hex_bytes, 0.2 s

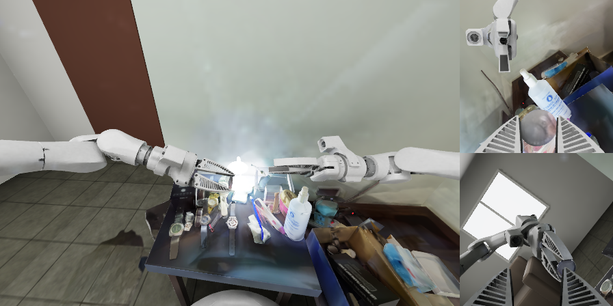R 135 298 394, -100 -1 0, 0 81 58, 58. L -4 362 399, 92 38 -1, -23 52 -82, 41. Base. Camera 618, 0 54 84, 100 0 0

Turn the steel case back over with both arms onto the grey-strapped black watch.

80280575E80080080081B6F385987C6A56027F0B6C800800800
